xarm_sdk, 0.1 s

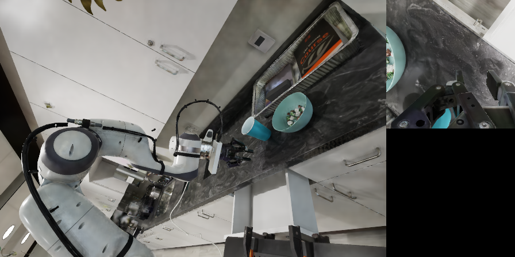R 499 60 98, 14 -33 -93, -59 72 -35, 36. Camera 70 -543 529, 57 80 -20, 25 -40 -88
arm.set_servo_cartesian([499.2, 59.6, 97.7, -159.5, -5.4, -142.6])
arm.set_gripper_position(347)

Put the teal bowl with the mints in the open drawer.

arm.set_servo_cartesian([528.8, 30.5, 105.5, -163.9, -2.8, -142.6])
arm.set_gripper_position(346)
